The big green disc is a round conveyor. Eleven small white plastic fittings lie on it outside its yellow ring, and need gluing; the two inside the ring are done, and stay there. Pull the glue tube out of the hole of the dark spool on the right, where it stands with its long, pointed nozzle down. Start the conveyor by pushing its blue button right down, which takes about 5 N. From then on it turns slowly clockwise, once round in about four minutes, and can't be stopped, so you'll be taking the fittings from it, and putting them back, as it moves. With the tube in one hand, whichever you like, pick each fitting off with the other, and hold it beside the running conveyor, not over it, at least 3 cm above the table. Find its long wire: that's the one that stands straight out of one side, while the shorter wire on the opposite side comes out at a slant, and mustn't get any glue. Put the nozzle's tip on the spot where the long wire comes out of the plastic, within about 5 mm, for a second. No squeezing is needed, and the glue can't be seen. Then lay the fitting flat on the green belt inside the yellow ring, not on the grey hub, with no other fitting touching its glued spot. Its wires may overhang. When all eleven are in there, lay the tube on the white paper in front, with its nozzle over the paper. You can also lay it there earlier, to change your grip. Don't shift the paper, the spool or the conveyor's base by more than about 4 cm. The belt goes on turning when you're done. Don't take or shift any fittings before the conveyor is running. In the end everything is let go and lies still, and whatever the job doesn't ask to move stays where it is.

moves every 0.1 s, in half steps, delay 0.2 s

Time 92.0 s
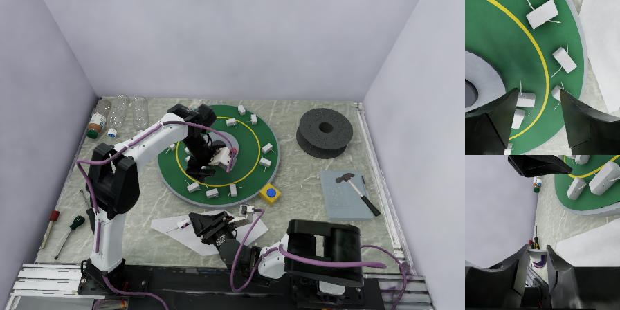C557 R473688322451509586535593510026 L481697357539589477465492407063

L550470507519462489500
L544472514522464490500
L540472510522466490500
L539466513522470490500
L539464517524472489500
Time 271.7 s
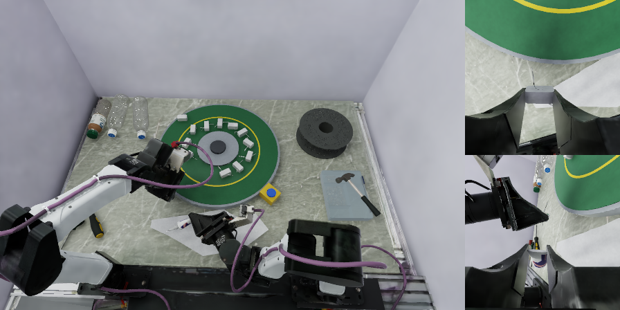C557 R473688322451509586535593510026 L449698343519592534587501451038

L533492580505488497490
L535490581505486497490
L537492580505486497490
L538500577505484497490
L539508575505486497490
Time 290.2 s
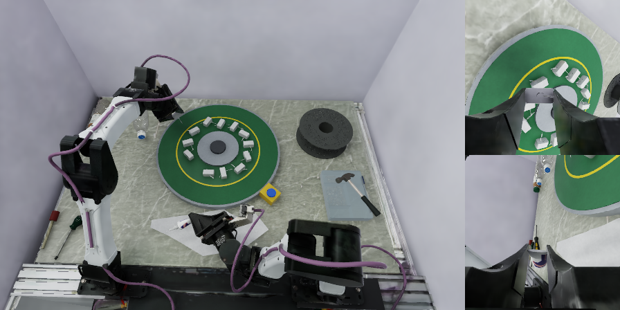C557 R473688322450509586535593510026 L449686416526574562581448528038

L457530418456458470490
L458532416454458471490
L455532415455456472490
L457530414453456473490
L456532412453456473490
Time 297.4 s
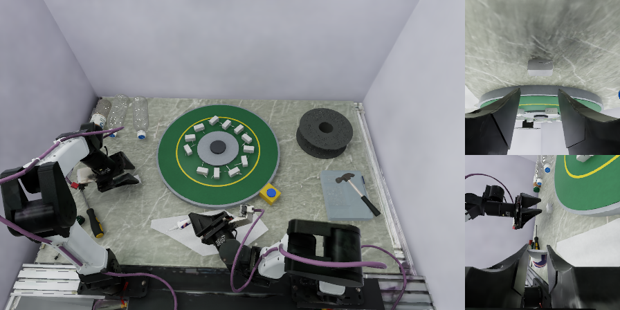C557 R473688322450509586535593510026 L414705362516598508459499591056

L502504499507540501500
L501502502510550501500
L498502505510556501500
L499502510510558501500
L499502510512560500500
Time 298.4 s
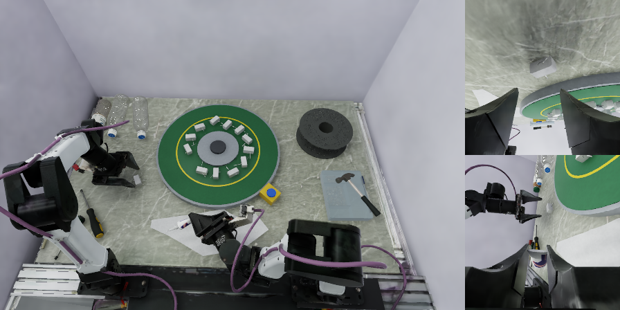C557 R473688322450509586535593510026 L415705361517598508511490599062

L504500507513562499500
L507500508515562498500
L507500508515562498500
L506500511515562498500
L509502511515562498500
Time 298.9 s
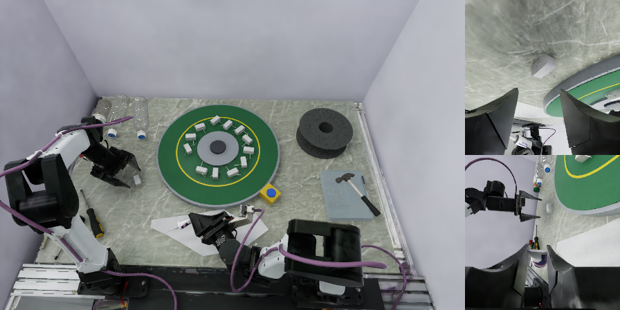C557 R473688322450509586535593510026 L414705360519598509541484590062

L510502510515564498500
L512502509515564498500
L511500512515564498500
L511500512515564498500
L512500514517564498500
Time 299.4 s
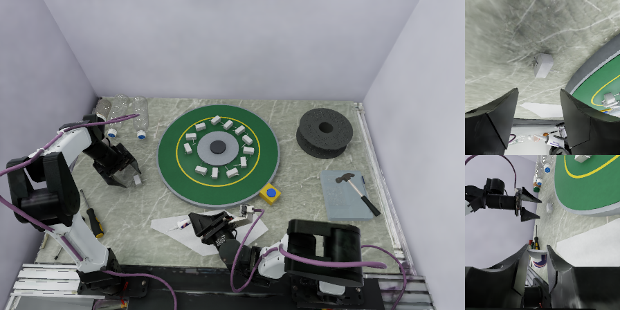C557 R473688322450509586535593510026 L414705360521597509572479566062

L511500512517564498500
L511502512517564498500
L512502514518562499500
L512502514518562499500
L513500516520562498500
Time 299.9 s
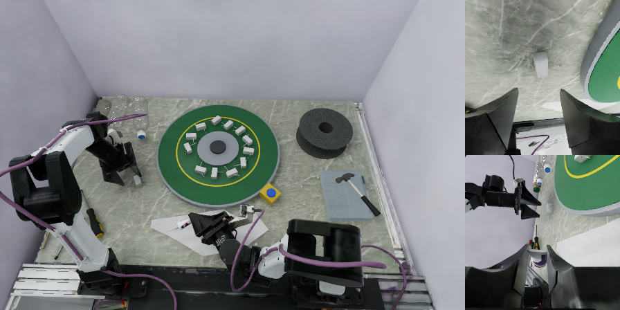C557 R473688322450509586535593510026 L414705360523597509591476535062

L513500516520564498500
L511498517521564497500
L512498518521564497500
L514496517521562497500
L514496517522562499500
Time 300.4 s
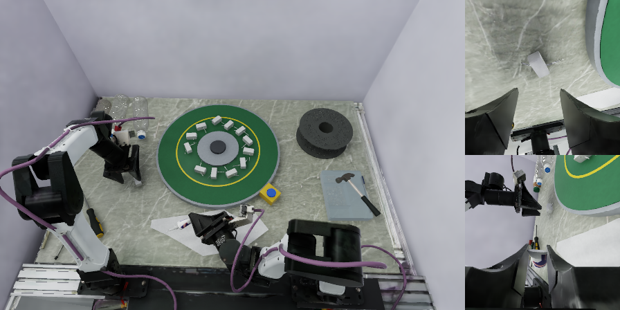C557 R473688322450509586535593510026 L414705359524597508597476499062

L514494517524562498500
L514494517524564498500
L515492515526564497500
L517492514526564497500
L517490514528562496500
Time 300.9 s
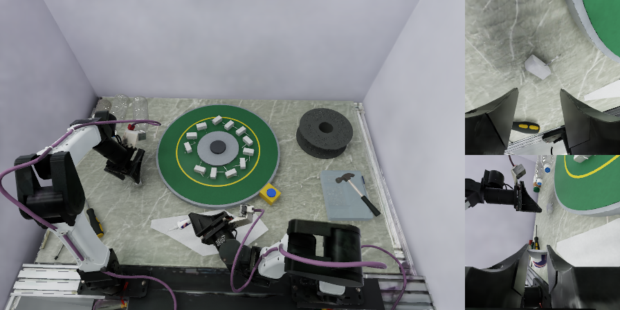C557 R473688322450509586535593510026 L413706360525596508591479464062

L516488516529562498500
L517488518529562498500
L519488517529562498500
L519490517529564498500
L519490517528562496500
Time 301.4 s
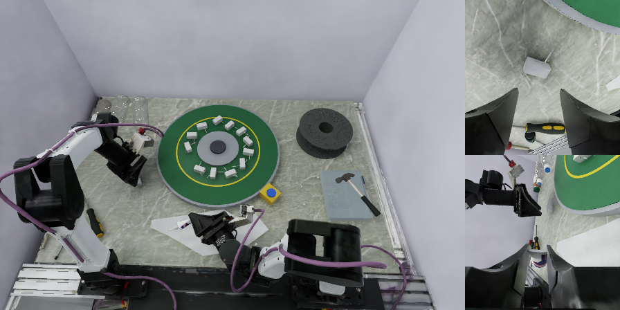C557 R473688322450509586535593510026 L413706360526596508573485433062

L519490517528560496500
L519490517524546494500
L520492516519532494500
L520490516515520494500
L519492514512512493500
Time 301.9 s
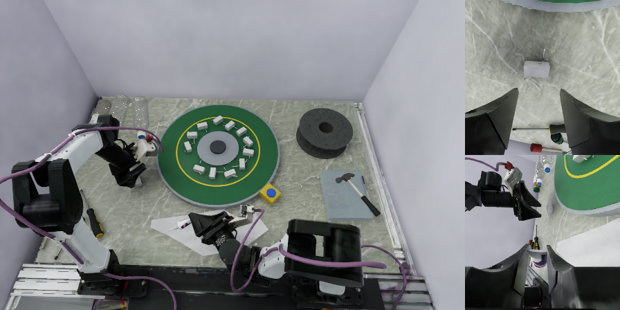C557 R473688322450509586535593510026 L413706360528596509548494413062

L519490514510508492500
L518490513510506492500
L517490511508504493500
L514492508506502494500
L506498503
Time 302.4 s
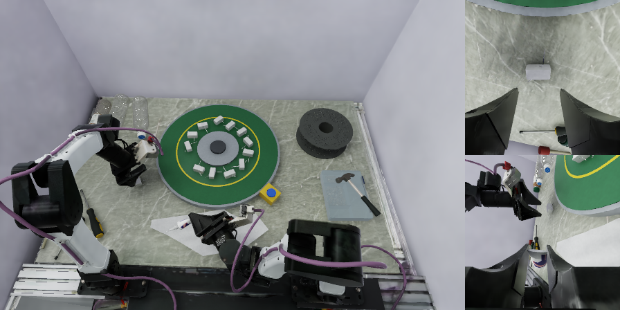C557 R473688322450509586535593510026 L414705361530595510542497409062

hold
L499504498
L497502499
L497502499
hold
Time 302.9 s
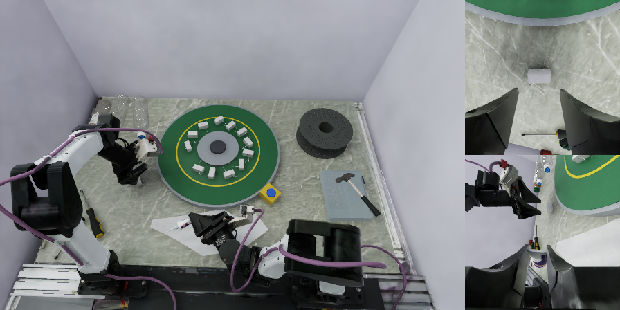C557 R473688322450509586535593510026 L416705362532594512541498409063

L497502499
L497502499
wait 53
L500504500
L501506502
L504522503500498500500
L506536506
L506548506
L505558502500496500500
L505552497
L504540500
L505530502
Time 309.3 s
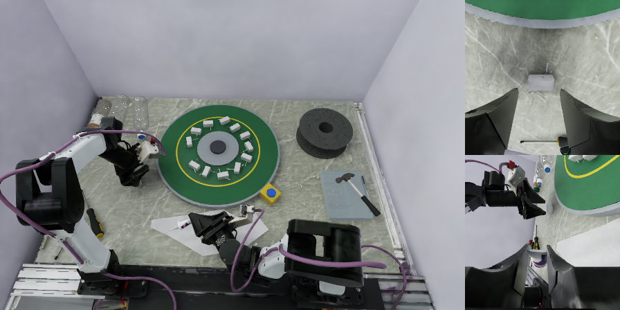C557 R473688322450509586535593510026 L416709363532594512543497410063

L504526500
L504526495501502502494
L505526493500502500494
L505524493500502500489
L505522493500502500493
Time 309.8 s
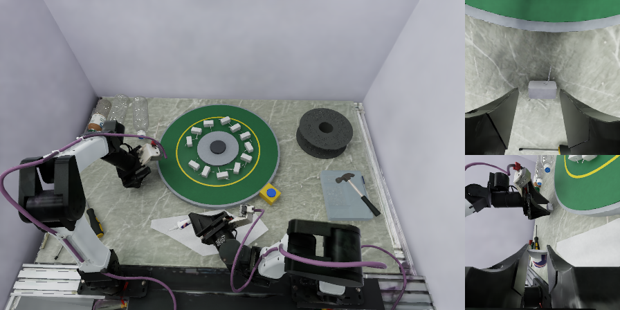C557 R473688322450509586535593510026 L416714364531594513544498410060

L506518494500502500488
L505516493500502500492
L505514493498502501460
L505514493498502501460
L505502493498502501462
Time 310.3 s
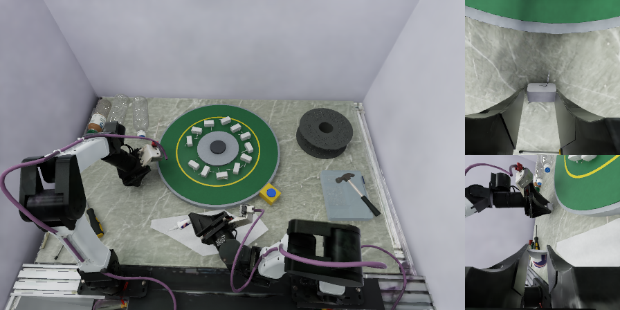C557 R473688322450509586535593510026 L416715364531594514544499410041

L505490493497502499462
L504442491499500498462
L504394491
L508366486500496500490
L511352483504492500490
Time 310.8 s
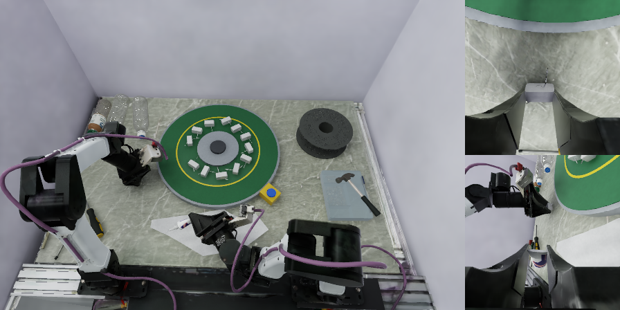C557 R473688322450509586535593510026 L416715363531594513543498410038

L520392450502488499490
L525438420496482500490
L528474402494478501490
L530492397494476501490
L529492404498474501490
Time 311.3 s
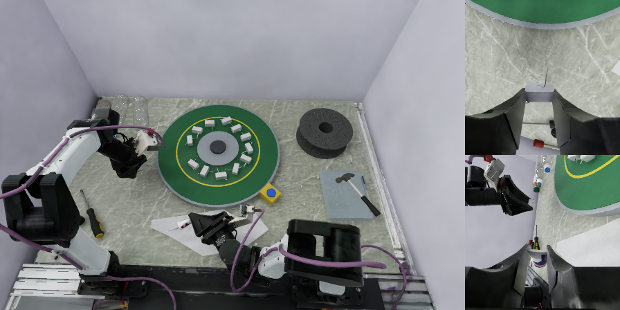C557 R473688322450509586535593510026 L419695359530594516548500412038

L528490414503474501490
L527490421504472500490
L527490425504472500490
L527494425504470500490
L527494425504470500490
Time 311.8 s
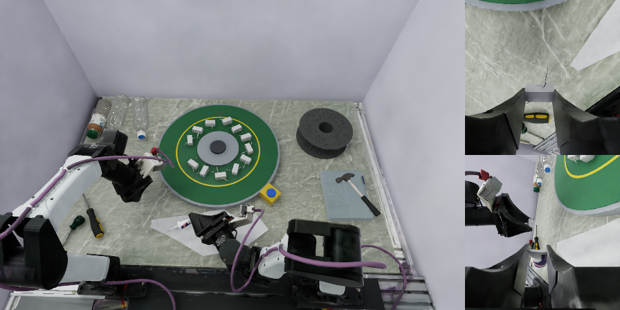C557 R473688322450509586535593510026 L426696339527595515557496418038

L528496423504470500490
L526496424504470500490
L526500419504468500490
L524502416500468500490
L526506422500466500490
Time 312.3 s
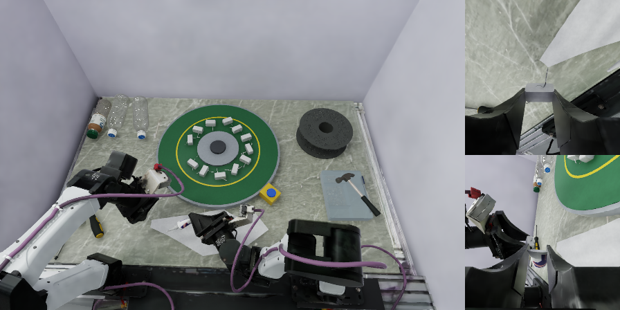C557 R473688322450509586535593510026 L433695323525594521567499425038

L523506435498466501490
L514508456498468501490
L516510475498472501490
L518510492501476502490
L521512497503482501490
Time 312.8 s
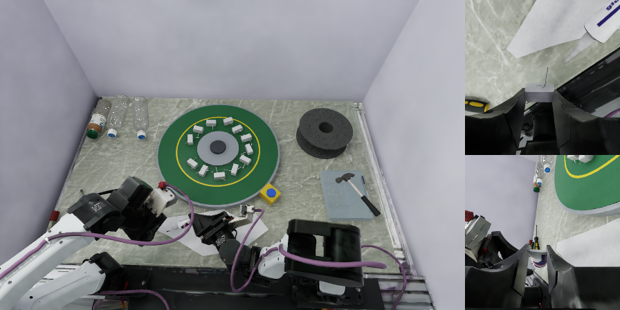C557 R473688322450509586535593510026 L440696310524594523574497432038

L524510503504486500490
L522508511506488499490
L521506513506490499490
L520506516506492499490
L522504515507494496490
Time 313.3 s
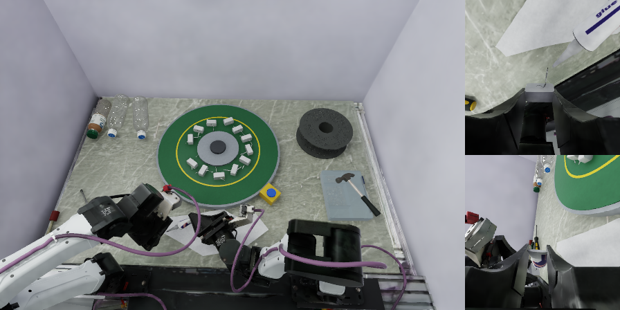C557 R473688322450509586535593510026 L443698307521595522578498437038

L519502514507494496490
L517500514507496496490
L512500514508496498490
L508498514508496498490
L505498513508496498490
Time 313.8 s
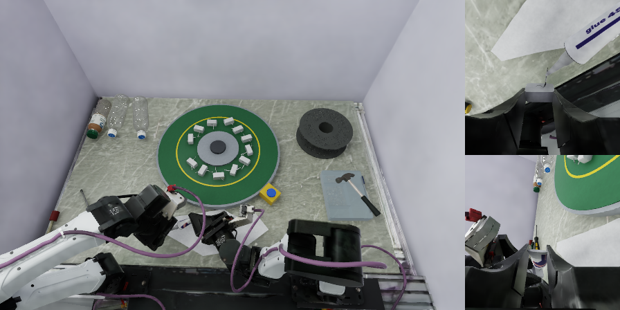C557 R473688322450509586535593510026 L446699307520595522579498439038

L505498513508496498490
L504498511508498498490
L503498510505498497490
L501498506
hold
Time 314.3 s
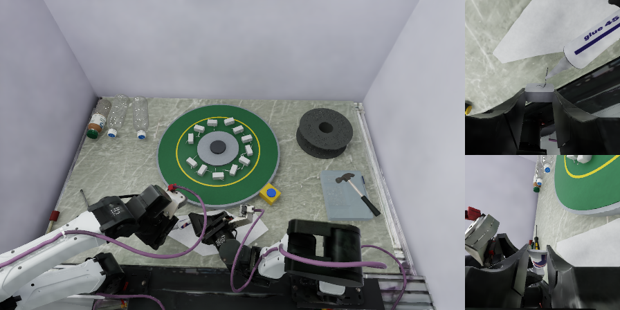C557 R473688322450509586535593510026 L447699308520595524580499439038

hold
hold
L504498503
L508498507
L513496511
